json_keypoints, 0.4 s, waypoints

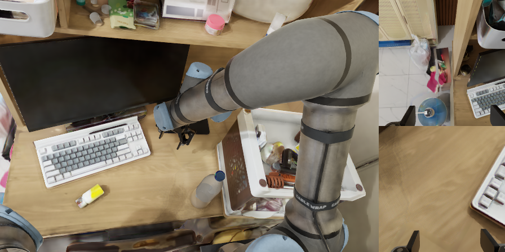R 460 -209 92, -27 17 -95, 64 77 -5, 75. L 373 368 627, 49 2 -87, 2 -100 -1, 88. Camera -7 10 947, 51 -29 -81, -16 -96 24
{"right": {"points": [492.9, -229.8, 205.5, 429.9, -245.7, 94.1, 490.2, -172.9, 89.8]}, "left": {"points": [313.9, 366.2, 731.2, 373.4, 314.5, 626.0, 371.6, 422.1, 627.0]}}

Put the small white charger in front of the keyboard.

{"right": {"points": [586.5, -366.1, 194.8, 531.0, -402.0, 84.0, 578.6, -320.3, 74.4]}}
